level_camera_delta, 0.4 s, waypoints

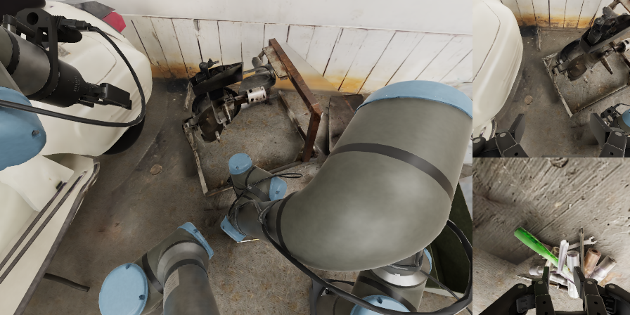R 13 857 222, 11 97 -24, 91 0 42, 37. L -305 323 335, 4 87 49, 99 2 -11, 88. Camera 939, -5 87 50, 100 5 0

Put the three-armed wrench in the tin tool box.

R503520495500500500499
